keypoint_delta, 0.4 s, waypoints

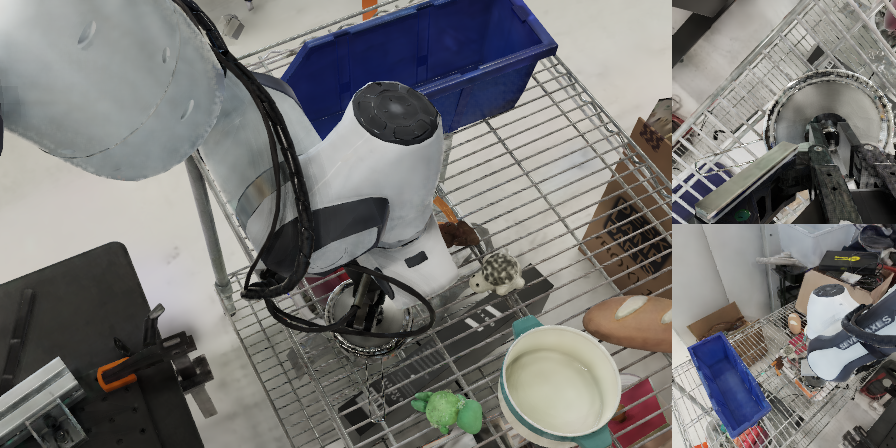R 37 850 417, -3 100 0, 27 1 96, 16. Camera 904, 0 85 53, 100 0 0

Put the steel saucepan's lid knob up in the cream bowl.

R644452439508500516499500484
